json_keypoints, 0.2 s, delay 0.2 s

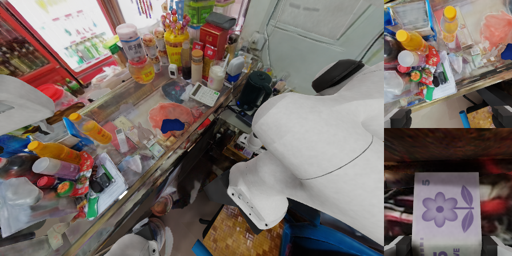R 113 -534 -275, -7 -18 -98, 91 40 -14, 63. L 325 236 361, -2 -1 -100, 1 -100 1, 78. Camera 59 -20 600, 42 -24 -88, -50 -87 0
{"right": {"points": [121.7, -512.6, -156.9, 76.0, -550.7, -269.0, 151.0, -517.7, -280.3]}, "left": {"points": [327.0, 236.9, 481.5, 325.7, 187.2, 361.8, 324.3, 285.2, 361.2]}}

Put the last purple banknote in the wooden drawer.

{"right": {"points": [121.5, -511.9, -154.3, 76.4, -549.5, -266.5, 149.4, -517.1, -277.7]}}
